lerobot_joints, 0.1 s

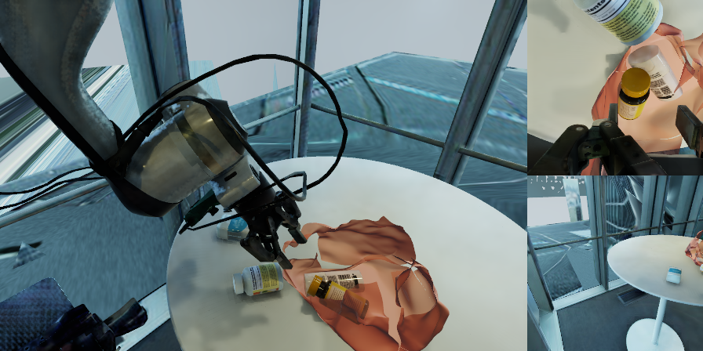R joints -6 9 -6 -141 -76 153 138, 506 -159 124, 25 -52 -82, 96 20 17, 58. Camera 162 -391 544, 64 56 -53, 67 -75 0
{"j1.pos": -6.1, "j2.pos": 9.4, "j3.pos": -6.4, "j4.pos": -141.0, "j5.pos": -76.1, "j6.pos": 152.6, "j7.pos": 138.5, "grip.pos": 65}

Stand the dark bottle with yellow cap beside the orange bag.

{"j1.pos": -7.2, "j2.pos": 12.8, "j3.pos": -8.0, "j4.pos": -139.0, "j5.pos": -79.5, "j6.pos": 157.0, "j7.pos": 141.5, "grip.pos": 66}
